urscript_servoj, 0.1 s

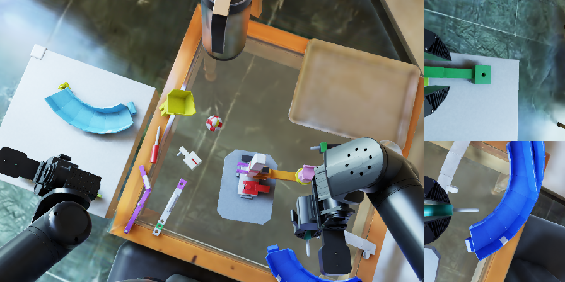R joints -33 -23 63 -61 87 -70 46, 234 -177 82, -26 -9 -96, -34 94 1, 15. L joints 17 22 -24 -81 86 -34 66, 166 403 58, -3 52 -85, 100 -1 -4, 34. Camera 172 16 1086, 18 6 -98, 31 -95 0
servoj([-0.5825, -0.4000, 1.1010, -1.0648, 1.5185, -1.2229, 0.7953]) # right
rq_move(215) # right
servoj([0.3039, 0.3834, -0.4117, -1.4187, 1.4996, -0.5953, 1.1579]) # left
rq_move(164) # left

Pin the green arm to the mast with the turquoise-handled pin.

servoj([-0.5707, -0.4199, 1.0742, -1.1089, 1.4932, -1.2368, 0.8262]) # right
rq_move(255) # right
rq_move(165) # left
